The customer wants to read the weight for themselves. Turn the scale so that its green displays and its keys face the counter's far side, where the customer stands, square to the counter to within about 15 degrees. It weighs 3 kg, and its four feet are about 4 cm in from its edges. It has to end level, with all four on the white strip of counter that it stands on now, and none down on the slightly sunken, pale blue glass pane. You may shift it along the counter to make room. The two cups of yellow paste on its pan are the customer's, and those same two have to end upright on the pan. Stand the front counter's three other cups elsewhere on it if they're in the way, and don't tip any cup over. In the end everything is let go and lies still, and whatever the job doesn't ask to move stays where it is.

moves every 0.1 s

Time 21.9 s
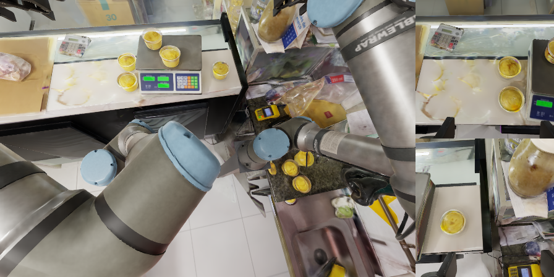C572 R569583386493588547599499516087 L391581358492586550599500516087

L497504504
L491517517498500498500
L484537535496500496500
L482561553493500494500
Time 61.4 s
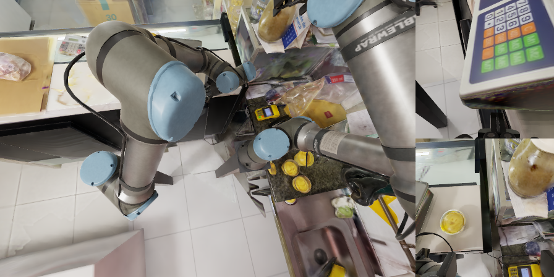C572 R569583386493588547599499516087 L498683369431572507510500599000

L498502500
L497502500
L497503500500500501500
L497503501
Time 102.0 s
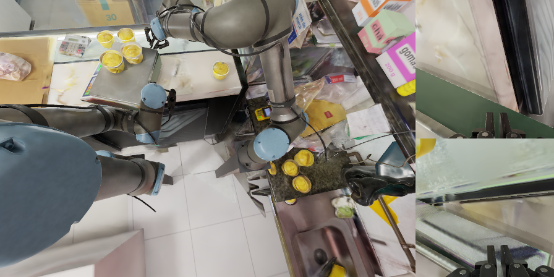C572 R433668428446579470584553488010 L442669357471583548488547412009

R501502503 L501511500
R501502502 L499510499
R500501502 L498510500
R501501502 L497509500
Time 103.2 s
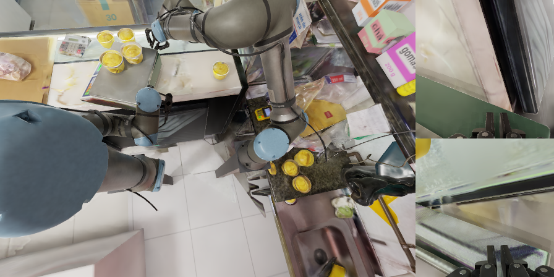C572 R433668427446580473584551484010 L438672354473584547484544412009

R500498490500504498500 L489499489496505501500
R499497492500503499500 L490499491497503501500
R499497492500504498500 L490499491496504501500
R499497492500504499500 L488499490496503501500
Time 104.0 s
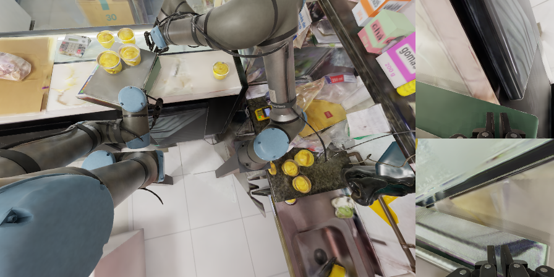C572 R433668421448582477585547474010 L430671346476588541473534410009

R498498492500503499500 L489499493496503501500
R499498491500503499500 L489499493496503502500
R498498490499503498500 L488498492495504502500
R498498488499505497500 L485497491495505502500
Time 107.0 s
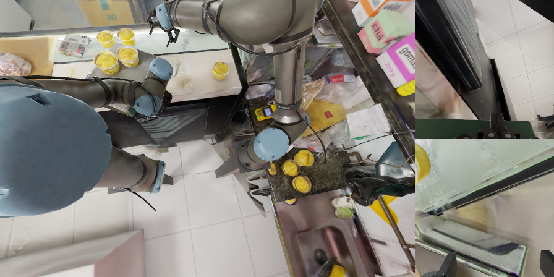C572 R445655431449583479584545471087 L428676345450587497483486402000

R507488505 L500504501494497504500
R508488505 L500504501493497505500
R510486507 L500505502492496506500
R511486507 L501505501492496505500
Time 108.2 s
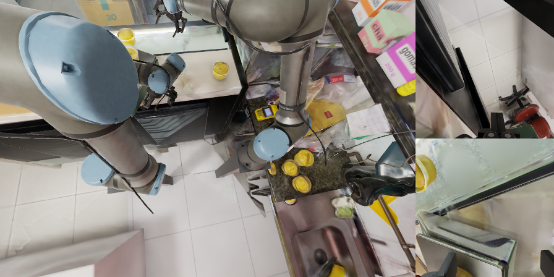C572 R454645436448583479584545471087 L428681347439573469499461408000

R506490504 L497505501
R505491504 L497505501498499501500
R505492504 L498504500
R504492503 L498504501498499502500
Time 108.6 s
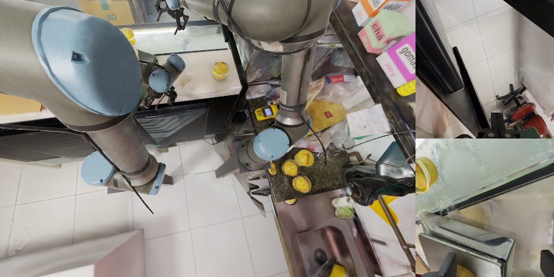C572 R456643437448583479584545471087 L427683347438572467500459409000

R504492503 L498503501
R504492502 L498504501
R504493503 L498503500499500501500
R503494502 L498503500
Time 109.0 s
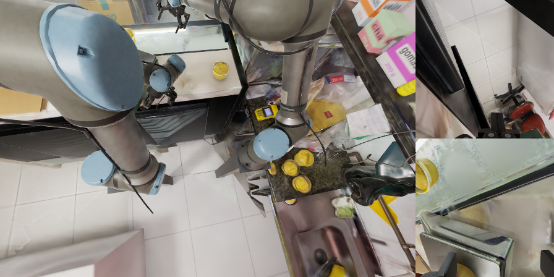C572 R458641438448583479584545471087 L427684348438571467501458409000

R502494502 L498502500
R502495502 L499502501
R502494502 L499502501
R502495502 L499502500499499500500
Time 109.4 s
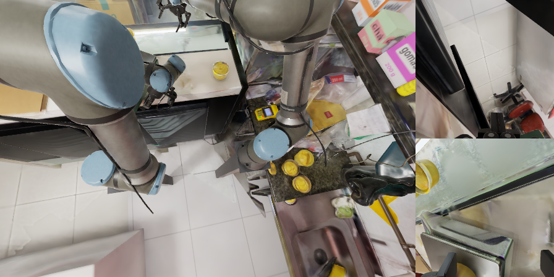C572 R458640439448583479584545471087 L427684348437570466502458409000

R502495501
R502495501 L499501500
R502494501 L499501500
R502495501 L499502500
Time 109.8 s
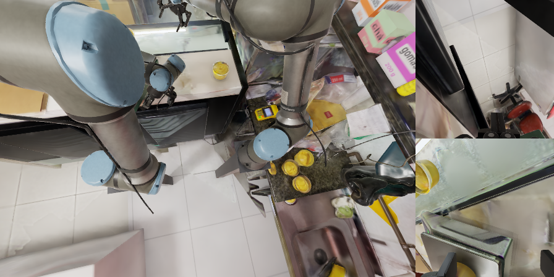C572 R459640439448583479584545471087 L426685348438570465502457410000

R502495502 L499502500
R502495502 L499502500
R502495502
R502496501 L499501500
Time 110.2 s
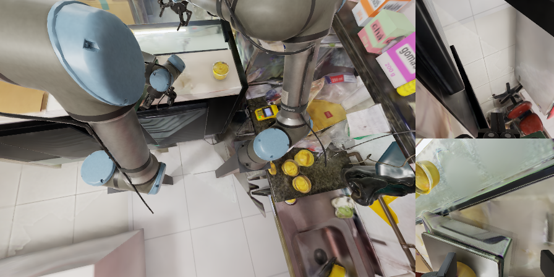C572 R460639439448583479584545471087 L426685348438570465502457410000

R501495501 L499501500
R501495501
R500495501
R500497500
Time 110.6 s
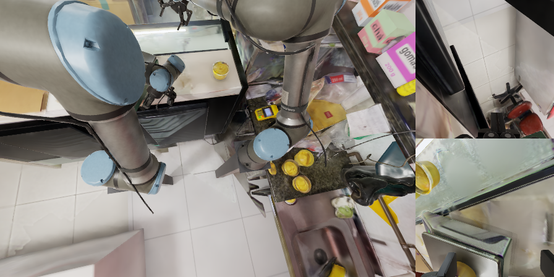C572 R460638440448583479584545471087 L426685348438570465502457410000

R500497500
R500497500
R500497500
R500498500
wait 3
L498500501
L497500501
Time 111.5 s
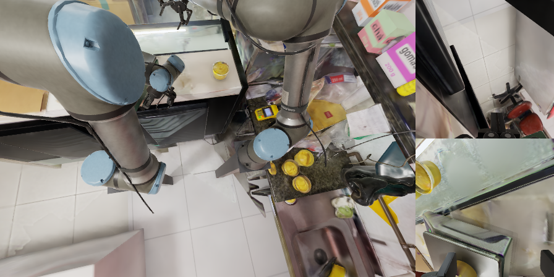C572 R460638440448583479584545471087 L426685348438570465502457410000

L497500501
L498499500
L498498499
L498497498499501500500
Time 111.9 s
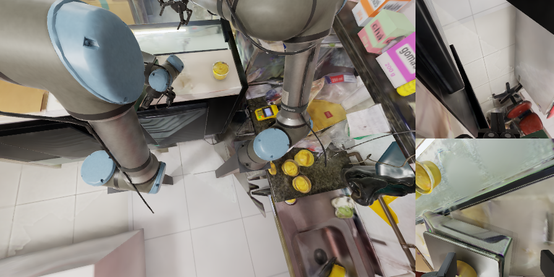C572 R460638440448583479584545471087 L425685348438570465502457410000

L496497497
L494497496500502500500
L490497494501503500500
L488497492501505500500
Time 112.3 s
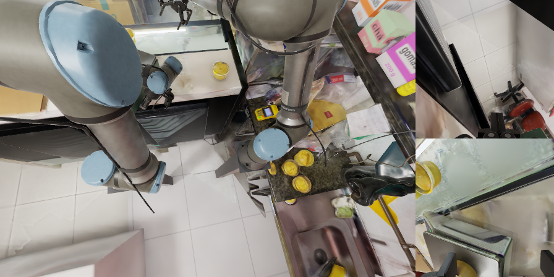C572 R460638440448583479584545471087 L422685346437570466500456410000

L485498491500505501500
L485498492500505501500
L488498494500504501500
L500500500500500500500
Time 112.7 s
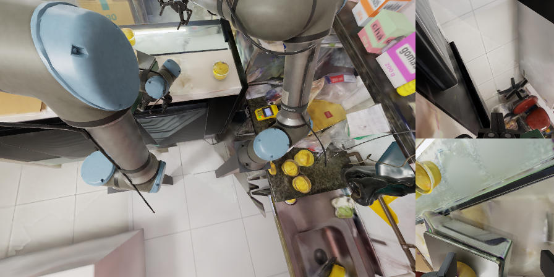C572 R460638440448583479584545471087 L419685344435569469496456410000

L500500500
L510501505
L506499504
hold
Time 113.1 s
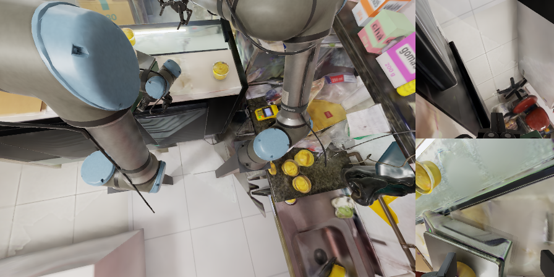C572 R460638440448583479584545471087 L421685344435569468497456410000

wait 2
L500500501501500501500
L499501501502500503500
L498501501503500506500
L498501500503500507500
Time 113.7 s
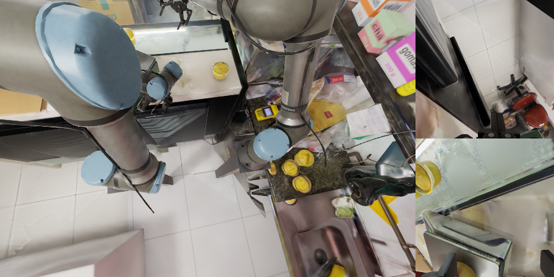C572 R460638440448583479584545471087 L420685344433568470498458409000

L498499500502500505500
L498498500
L499497500
L499497500
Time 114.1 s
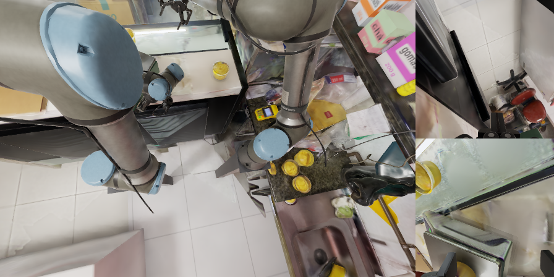C572 R460638440448583479584545471087 L420684344430565471500459409000

L499497500
L499497500
L500498499
hold
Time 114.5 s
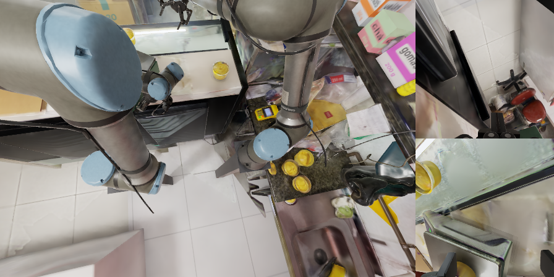C572 R460638440448583479584545471087 L420684344430565471500459409000

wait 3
L499500500
L499501501
L498502501
L498502501
L498500501
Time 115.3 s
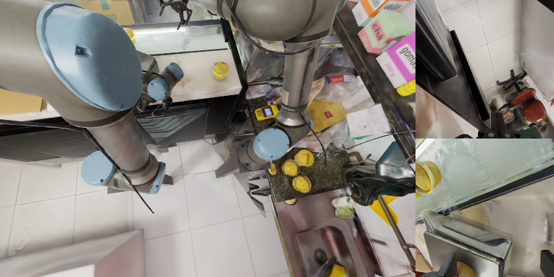C572 R460638440448583479584546471087 L419684344430565471500460409000

L499499500
L498498500
L498497500
L499496500
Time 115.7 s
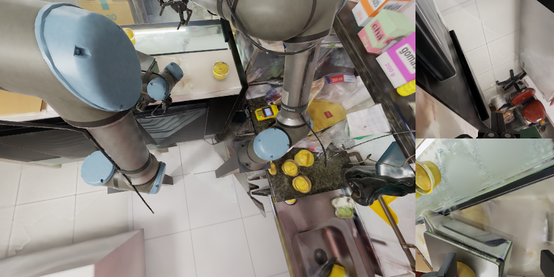C572 R460638440448583479584546471087 L419684344430565471500459409000

L499496501
L499497501
L499498502
L499498502
L500498502
L500498502
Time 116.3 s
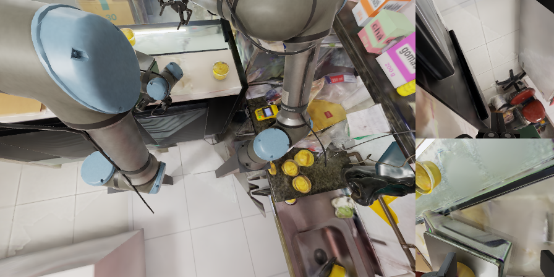C572 R460638440448583479584546471087 L419683344430565470500459409000

L500499502
L499499502
L499499502
L499499502
L498499501
L495499500501501500500
L493499499501502501500
L490499497500504501500
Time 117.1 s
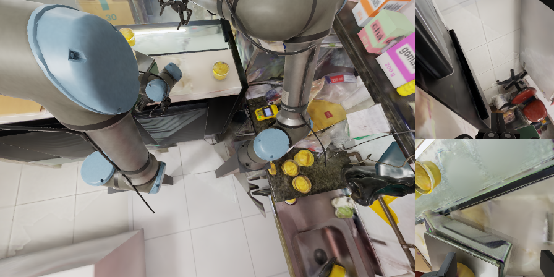C572 R460638440448583479584546471087 L417683343430565472499459409000

L488499496500504501500
L485498495500505500500
L484498494501505500500
L487498496501504500500
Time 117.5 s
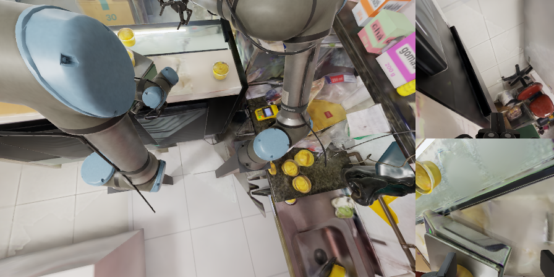C572 R460638440448583479584546471087 L413683341428565476494459409000

L488499496501504500500
L489499497500504500500
L487499496500504501500
L490499497500503501500
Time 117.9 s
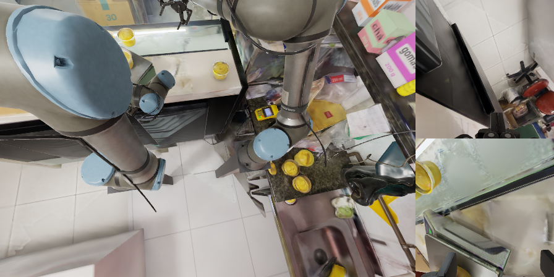C572 R460638440448583479584546471087 L409683339427565479489459409000

L491499498
L491499498500503500500
L491499498
L491499497500503500500
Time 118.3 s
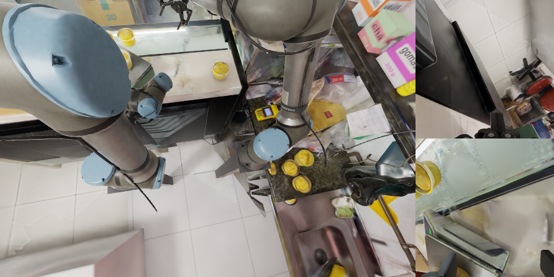C572 R460638440448583479584546471087 L406683338427565481487459410000

L492499498
L493499498500502500500
L494500499500502501500
L495500499
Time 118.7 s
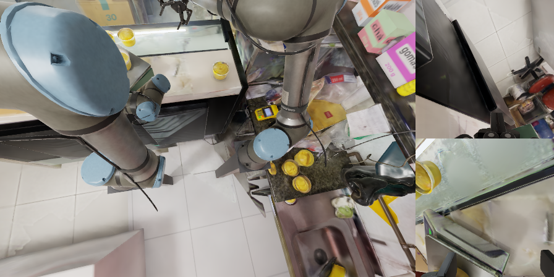C572 R460638440448583479584546471087 L404683337426566483485459410000

L495500499500502501500
L495499499
L495499499
L495499499500501500500
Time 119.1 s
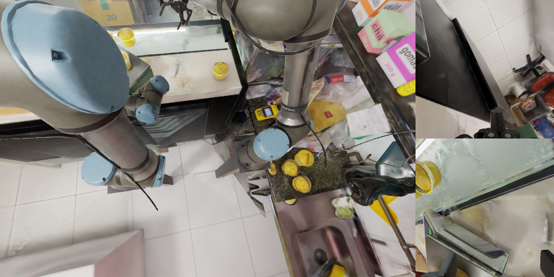C572 R460638440448583479584546471087 L402683337426565484483459410000

L496500499
L496500499
L497500499
L496500499500501500500
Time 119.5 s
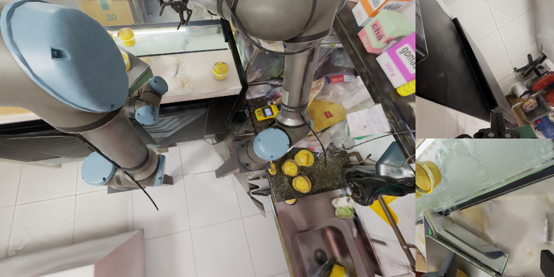C572 R460638440448583479584546471087 L401683337426565485482459410000

L497499499
L496499499
L497499499
L497500500500501501500
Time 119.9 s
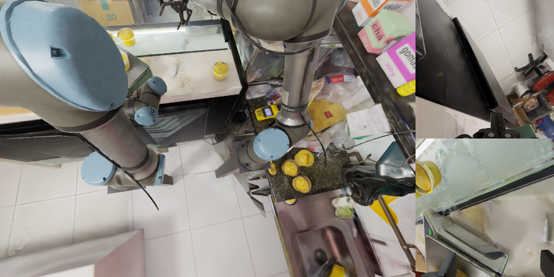C572 R460638440448583479584546471087 L400682336426566486481459411000

L497500500
L496500500
L496500499500501500500
L498500500
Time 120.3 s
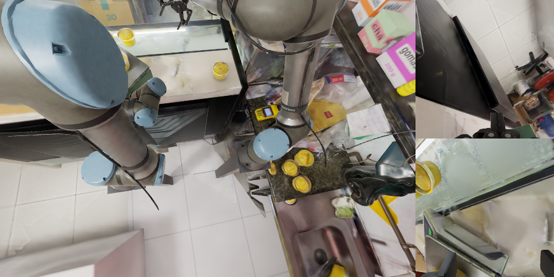C572 R460638440448583479584546471087 L399682336425565486481459411000

L499500500
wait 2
L500502500
L500505500500501500500
L498506502
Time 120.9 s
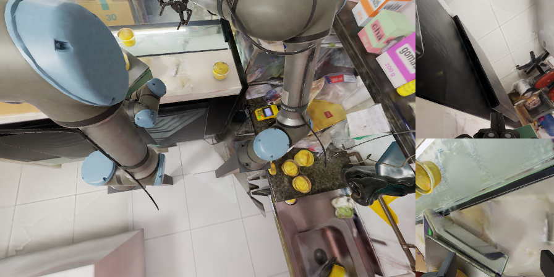C572 R460638440448583479584546471087 L399683336425565487480460411000

L496506502
L496503502
L498500501
L499498501
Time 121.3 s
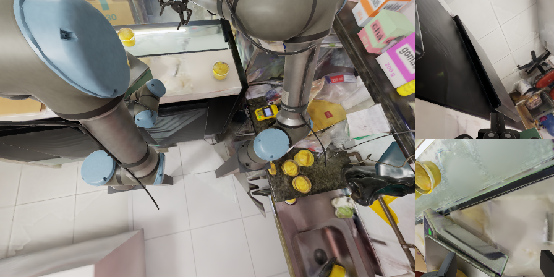C572 R460638440448583479584546471087 L398684337425565488479459411000

L499496501
L499496501
L500495501
L499497501
